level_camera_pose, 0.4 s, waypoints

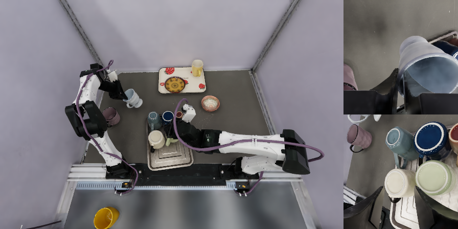R -31 661 290, -50 46 73, 80 57 19, 48. L -301 699 507, 46 83 32, 88 -48 -2, 8. Camera 852, -3 88 48, 100 4 0
R492665322450546573580557519048 L425675377546583532588452498008

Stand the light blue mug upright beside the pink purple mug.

R479676311488545589599509509048 L396680387513593535599486499000
